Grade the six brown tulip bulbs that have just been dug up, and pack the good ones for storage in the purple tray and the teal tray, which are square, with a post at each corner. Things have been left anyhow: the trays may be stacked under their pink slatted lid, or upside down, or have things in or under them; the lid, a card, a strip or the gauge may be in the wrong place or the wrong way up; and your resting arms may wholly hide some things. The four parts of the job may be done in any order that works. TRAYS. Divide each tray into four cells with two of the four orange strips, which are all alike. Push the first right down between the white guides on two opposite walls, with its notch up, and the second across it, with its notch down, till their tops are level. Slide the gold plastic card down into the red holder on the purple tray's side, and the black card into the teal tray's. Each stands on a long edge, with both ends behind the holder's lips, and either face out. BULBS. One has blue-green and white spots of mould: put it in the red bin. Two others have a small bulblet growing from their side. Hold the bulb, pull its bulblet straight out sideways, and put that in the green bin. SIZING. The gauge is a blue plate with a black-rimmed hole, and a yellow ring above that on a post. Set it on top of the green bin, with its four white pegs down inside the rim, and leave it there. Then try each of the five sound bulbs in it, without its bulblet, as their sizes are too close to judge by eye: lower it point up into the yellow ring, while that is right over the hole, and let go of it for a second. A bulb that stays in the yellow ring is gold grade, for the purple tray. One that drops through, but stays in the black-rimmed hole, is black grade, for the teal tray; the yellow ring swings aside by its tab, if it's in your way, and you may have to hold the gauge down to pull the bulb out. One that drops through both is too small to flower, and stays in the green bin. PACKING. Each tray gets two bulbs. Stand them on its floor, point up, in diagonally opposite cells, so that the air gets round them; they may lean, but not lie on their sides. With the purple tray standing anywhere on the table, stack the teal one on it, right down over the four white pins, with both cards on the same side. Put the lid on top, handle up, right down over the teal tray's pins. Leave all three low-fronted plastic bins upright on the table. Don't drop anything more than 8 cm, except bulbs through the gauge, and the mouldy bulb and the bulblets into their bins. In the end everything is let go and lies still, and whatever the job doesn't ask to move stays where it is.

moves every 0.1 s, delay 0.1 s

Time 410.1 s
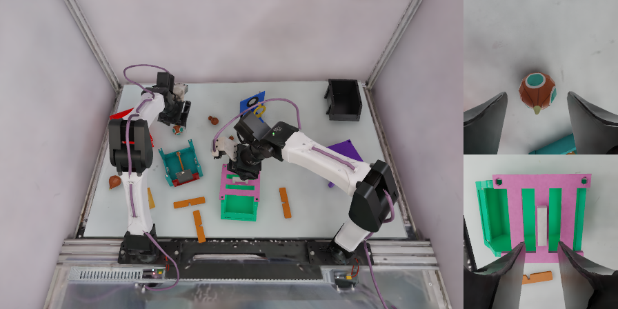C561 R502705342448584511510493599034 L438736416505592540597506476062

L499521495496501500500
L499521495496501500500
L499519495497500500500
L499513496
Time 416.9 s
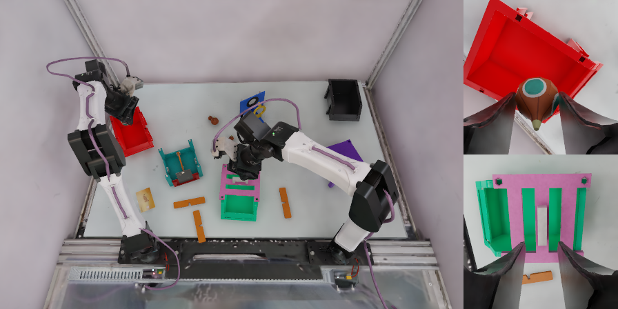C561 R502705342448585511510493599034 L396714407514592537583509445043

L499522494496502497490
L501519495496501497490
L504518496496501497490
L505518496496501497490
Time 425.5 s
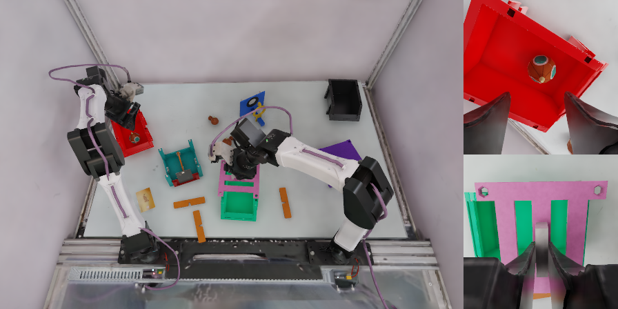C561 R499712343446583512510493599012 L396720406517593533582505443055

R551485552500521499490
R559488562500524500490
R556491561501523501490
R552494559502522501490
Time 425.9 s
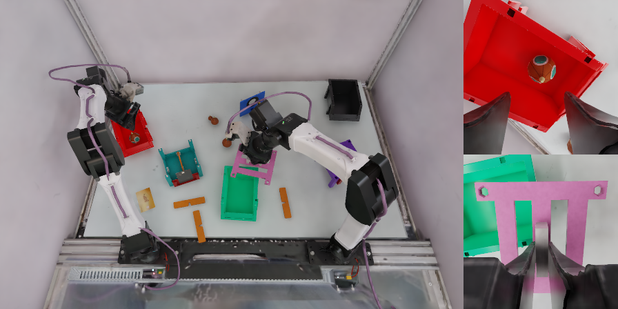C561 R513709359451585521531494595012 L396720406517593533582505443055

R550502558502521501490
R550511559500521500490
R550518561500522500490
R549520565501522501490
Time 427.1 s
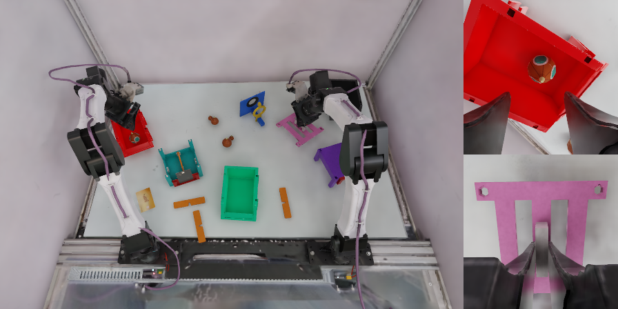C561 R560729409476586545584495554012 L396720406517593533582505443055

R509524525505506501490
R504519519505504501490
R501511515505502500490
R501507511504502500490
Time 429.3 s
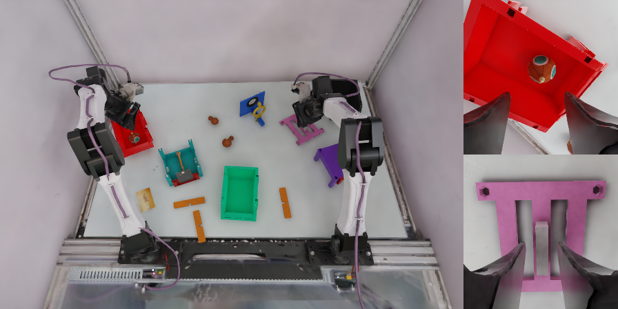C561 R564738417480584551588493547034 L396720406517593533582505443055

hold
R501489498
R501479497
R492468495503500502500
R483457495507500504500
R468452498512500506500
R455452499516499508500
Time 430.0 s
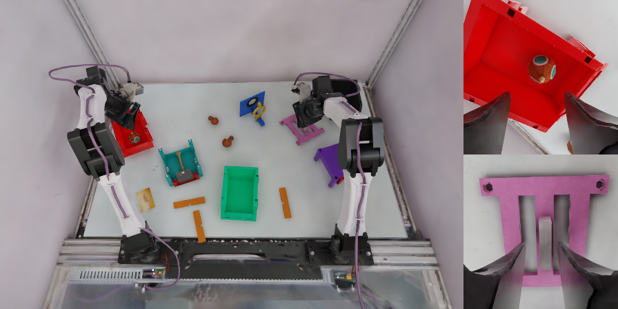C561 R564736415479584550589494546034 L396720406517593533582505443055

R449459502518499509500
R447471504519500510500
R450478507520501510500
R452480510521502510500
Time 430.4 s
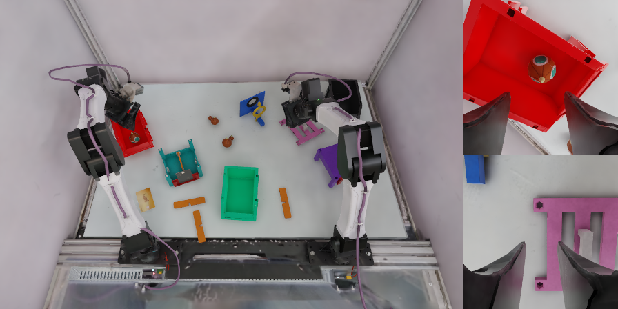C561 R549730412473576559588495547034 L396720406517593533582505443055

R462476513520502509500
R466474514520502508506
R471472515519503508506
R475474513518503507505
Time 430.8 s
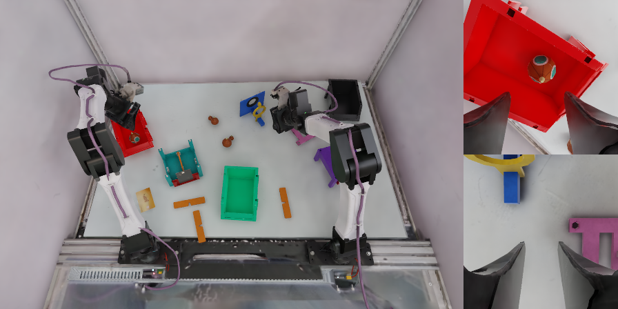C561 R538733412468568566588496546037 L396720406517593533582505443055

R476476511516502506500
R479477510514501506500
R483478510512501505500
R486480508511501504500
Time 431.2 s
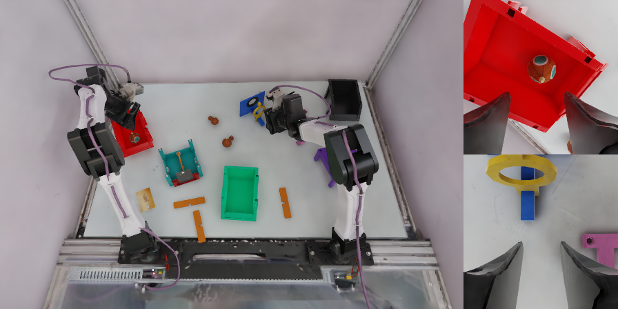C561 R532732413466560573589496545039 L396720406517593533582505443055

R487484506509501504500
R487488504508501503500
R486489504508501503500
R489490504507500502500
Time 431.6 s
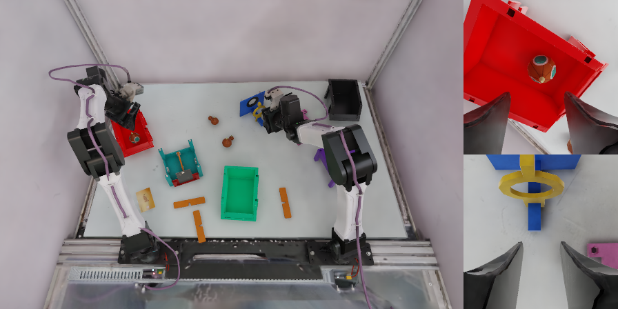C561 R529731414465555576590496544039 L396720406517593533582505443055

R492491503506500502500
R495492503504500501500
R497494502503501501500
R497494502
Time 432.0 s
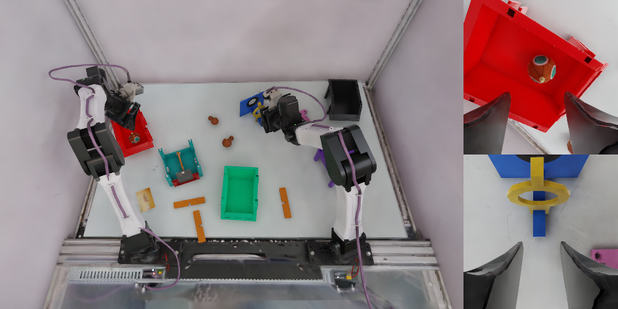C561 R528730414465552578590495544039 L396720406517593533582505443055

R497494502
R496495501
R497496500
R498497500
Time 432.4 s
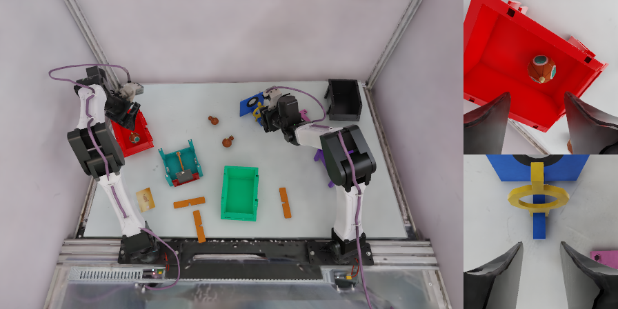C561 R527729415465551579590495543039 L396720406517593533582505443055

R500498500
R501497501
R501497500
R500498500
R501498500
R500498500
R500498500
R500498500
R500498500
R500498500
R500498500
R500498500
R500498500
hold
R500498500
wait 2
R497508506
R495516510
R494520513
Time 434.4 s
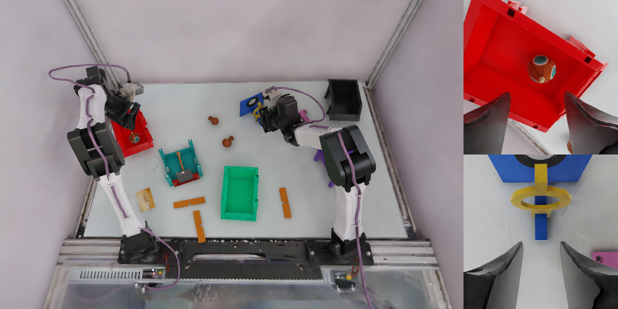C561 R527729415465550579590495543039 L396720406517593533582505443055

R492526515
R492529515
R492526514
R492521513
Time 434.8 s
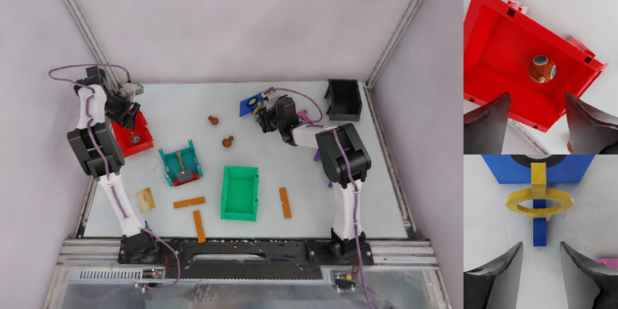C561 R526733417465550579590495543039 L396720406517593533582505443055

R493515512
R493515511
R493516511
R493519511
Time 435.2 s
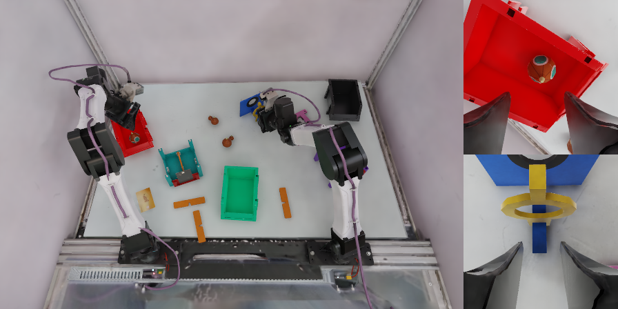C561 R525735419465550579590495543039 L396720406517593533582505443055

R493521511
R494519509
R495516507
R495513506
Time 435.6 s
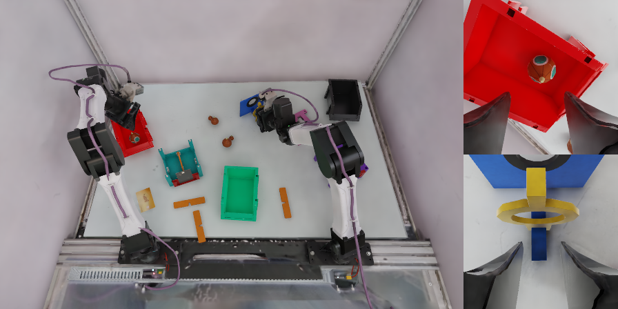C561 R524737420465550579590495543039 L396720406517593533582505443055

R495512506
R495512505
R495512505
R496512504
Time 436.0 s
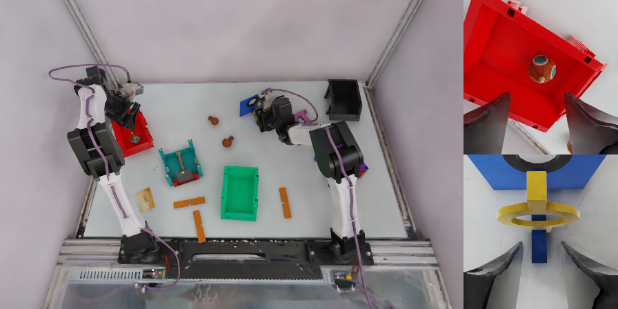C561 R524738421465550579590495543039 L396720406517593533582505443055

R498509502
R500504501
hold
R500497501
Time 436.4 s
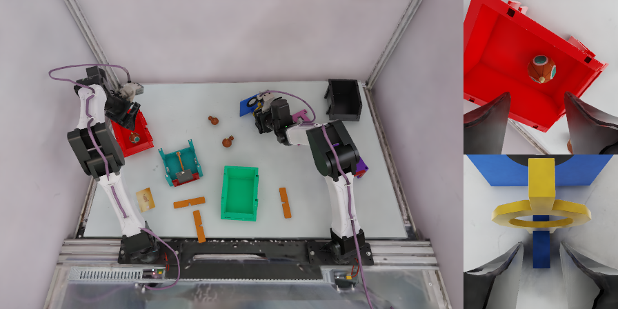C561 R523741422465551579590495543039 L396720406517593533582505443055

R501497501
R501498500
R500498500
R500498500
R501498500
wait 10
R500499500500500500461
R500499500500500500461
R500499500500500500473
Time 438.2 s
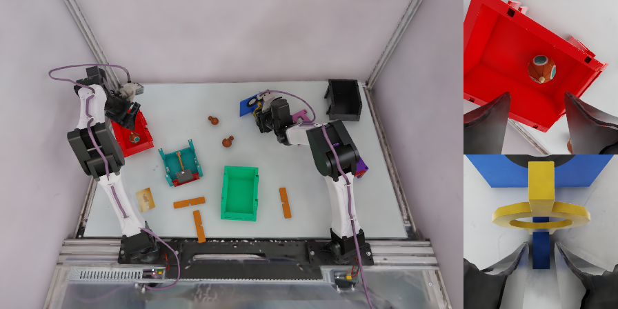C561 R523741422465551579590495543022 L396720406517593533582505443055

R500499500500500500485
R500499500500500500485
R500499500500500500485
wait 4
R500487501
R499474503
R499462502
R499451503
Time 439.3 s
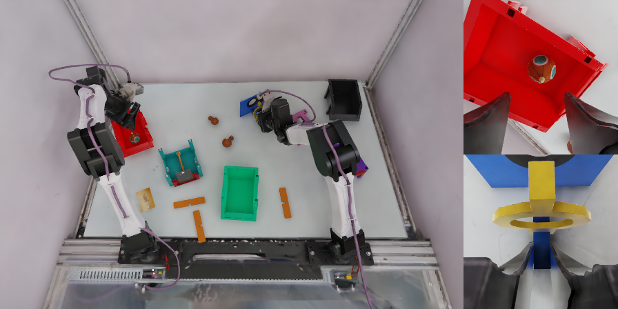C561 R523740421465552578590495543016 L396720406517593533582505443055

R499456504
R499468504
R499485502
R500497499
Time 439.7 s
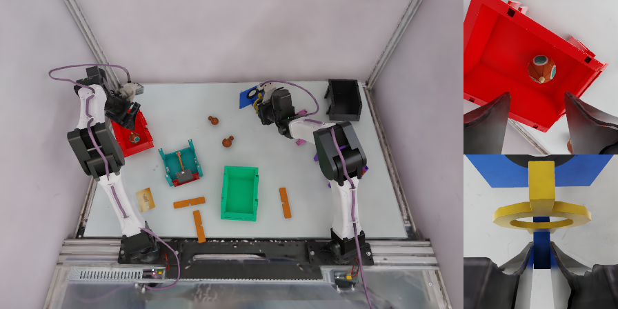C561 R522729422465550579590495543016 L396720406517593533582505443055

hold
R499496501
R499496502
R499495502
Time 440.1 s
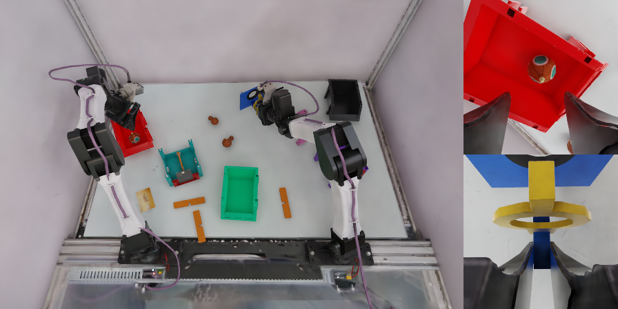C561 R523730422465552578590495543016 L396720406517593533582505443055

R499494502
R499495502
R499496502
R499496501
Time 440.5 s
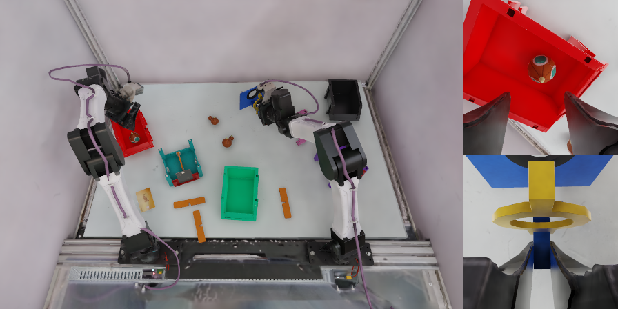C561 R523729422465551578590495543016 L396720406517593533582505443055

R500498501
hold
hold
R496490486502490490490
R492480473505480479490
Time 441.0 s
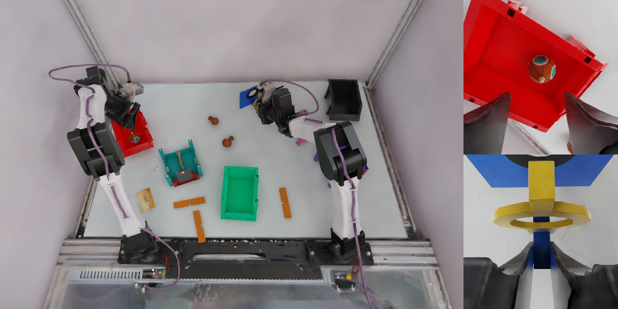C561 R523728422465551579590495543016 L396720406517593533582505443055

R488472461507471469490
R483469452508465463490
R483477447507463459490
R488489446505463457490
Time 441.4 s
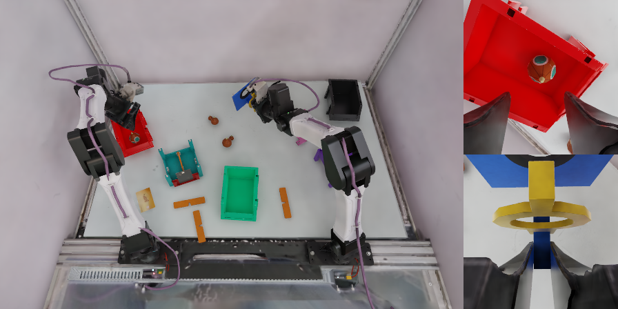C561 R518715414460551576575471560016 L396721406517593533582505443055

R492496447504463455490
R495494449504464454490
R496489451506464454490
R495484451506463455490
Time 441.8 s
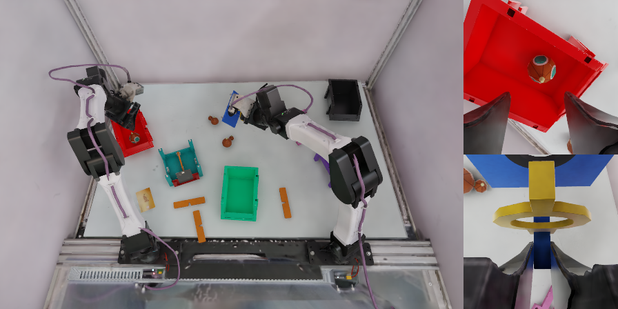C561 R513709399456562565535445576016 L396721406517593533582505443055

R497484451507463455490
R498485452506464454490
R500489452506464453490
R501491452506465453490
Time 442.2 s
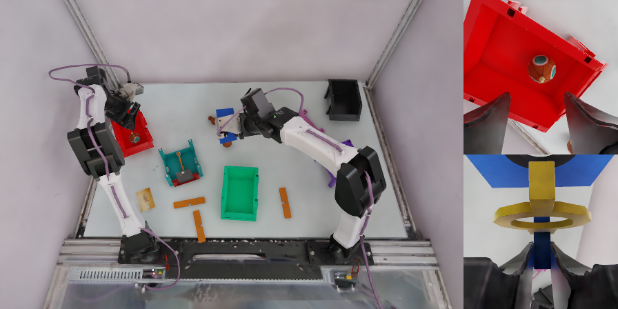C561 R509700385459571558486433573016 L396721406517593533582505443055

R502493452506465453490
R504493453506465452490
R504493455507465453490
R504495457507466453490
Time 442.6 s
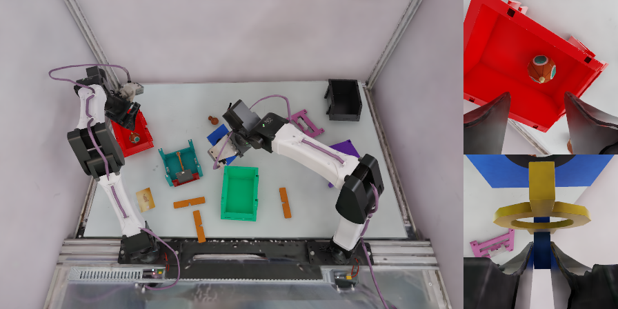C561 R505694371468579552440441553016 L396721406517593533582505443055

R506500460507468454490
R507503463507469455490
R508512468507473459490
R508519472506476462490
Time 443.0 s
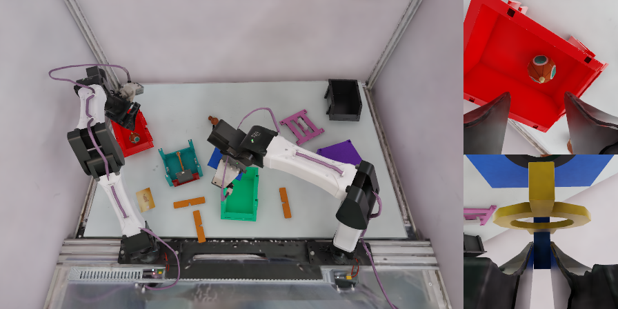C561 R503691359480583552411463525016 L396721406517593533582505443055

R509532480505481468490
R512545485503485472490
R514540492502491478490
R510526497502494484490
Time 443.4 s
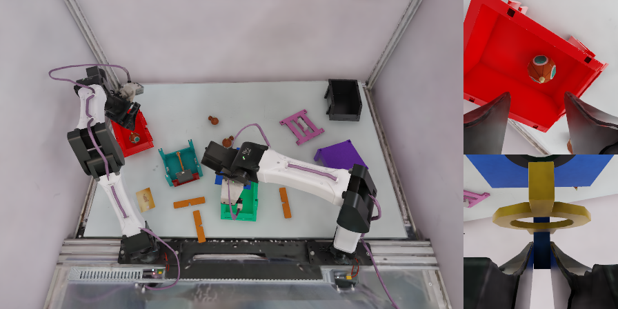C561 R503697352489584552402483506016 L396721406517593533582505443055

R506513500502496489490
R506511500502497490490
R507512498501498490490
R508513498500498490490
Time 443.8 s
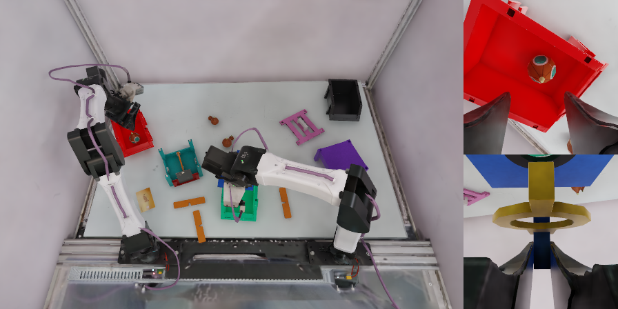C561 R503698352490584554401486504016 L396721406517593533582505443055

R508513498500498491490
R508513498499499492490
R506511498499499493490
R503507499499500496490
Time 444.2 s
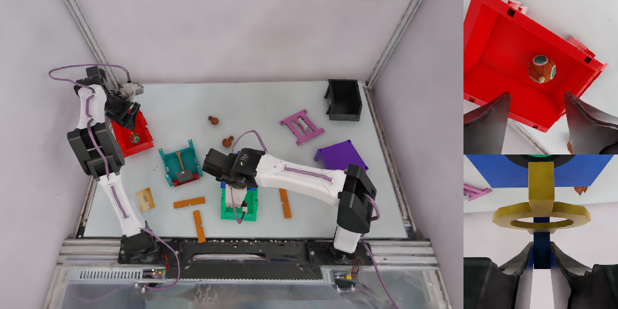C561 R504699352493583555400491502016 L396721406517593533582505443055

R501507499499500497490
R501506500
R500505500
R500502500
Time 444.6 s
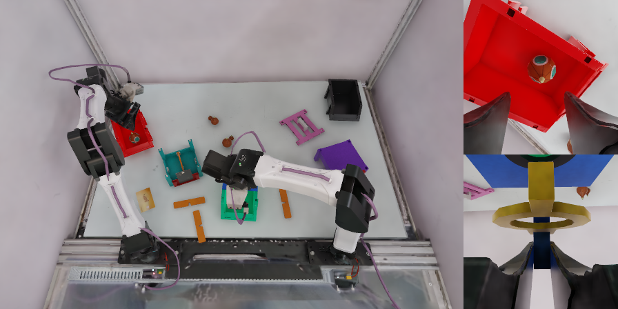C561 R505701352496584554400494502016 L396721406517593533582505443055

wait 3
R500502500
R500504499
R499506499
R498507500
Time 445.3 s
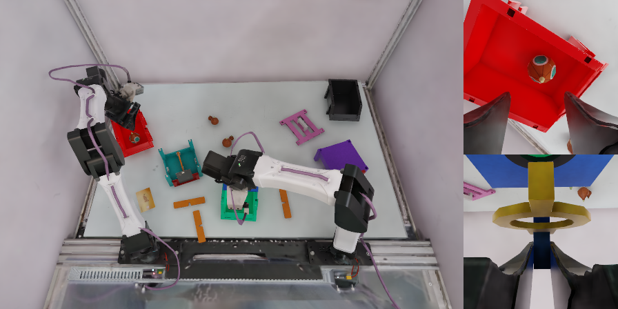C561 R506702352497584554400495502016 L396721406517593533582505443055

R496507500
R496508500500500502490
R495509501
R495509501
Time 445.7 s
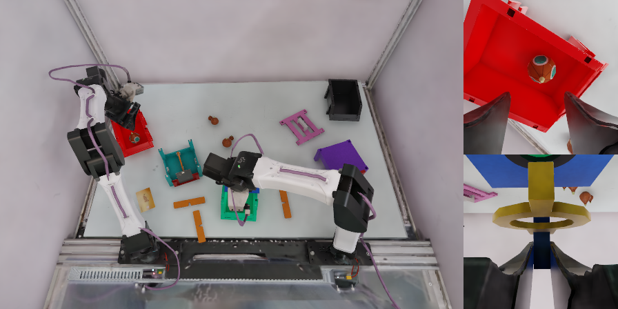C561 R506704351498585553400496502016 L396721406517593533582505443055

R494508501500500503490
R495509501500500503490
R495512501499500503490
R500500500500500500490
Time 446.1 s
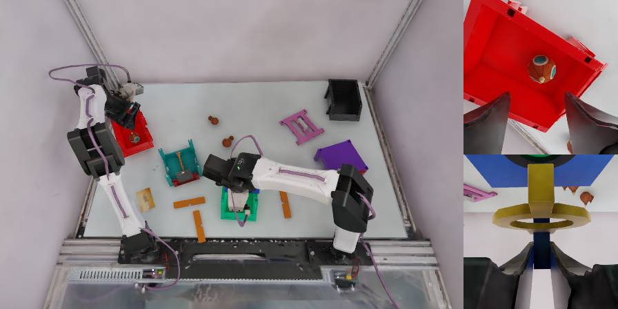C561 R506705352498584555400497502016 L396721406517593533582505443055

R500500500500500500490
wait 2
R498499499
R497498499499500502490
R495497499499500503490
R493495499499500504490
R494495499499500504490
R494496498499500504490
R494496498499500504490
R494496498499500503490
R494496498499500503490
R494496498499500504490
R494496499499500504490
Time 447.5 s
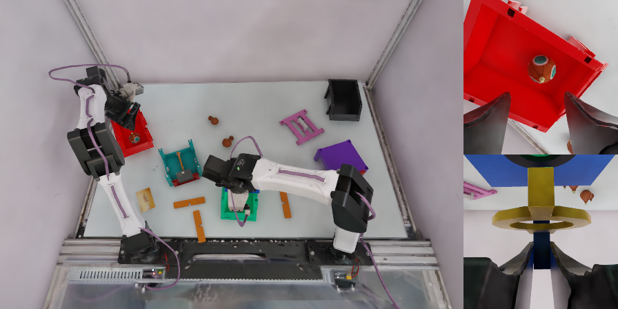C561 R506705352498583556400497501016 L396721406517593533582505443055

R496497500499501503490
R497497501
R498498501
hold
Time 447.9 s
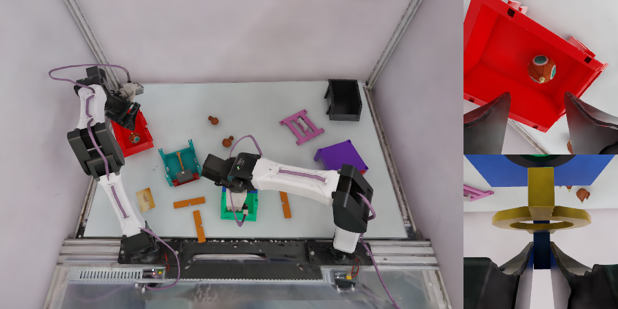C561 R504703352496583555400494501016 L396721406517593533582505443055

R501502500
hold
hold
hold
